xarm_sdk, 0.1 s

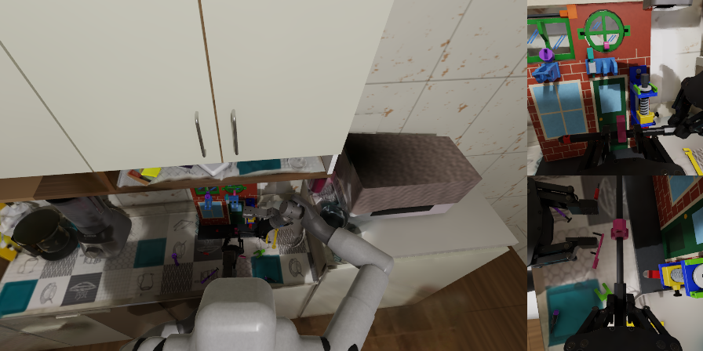R 473 -26 174, 10 51 -85, 99 -8 7, 15. L 444 63 195, 100 -8 6, -8 -100 0, 30. Camera -78 -32 1231, 63 -2 -77, -1 -100 2
right.set_servo_cartesian([473.3, -26.3, 173.9, 175.5, -31.0, 87.9])
right.set_gripper_position(175)
left.set_servo_cartesian([443.7, 63.0, 195.5, -3.4, -86.5, 179.0])
left.set_gripper_position(358)

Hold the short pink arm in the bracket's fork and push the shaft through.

right.set_servo_cartesian([473.4, -26.1, 174.0, 175.4, -31.0, 88.0])
right.set_gripper_position(0)
left.set_servo_cartesian([457.6, 62.2, 194.8, 1.6, -85.4, 173.9])
left.set_gripper_position(360)
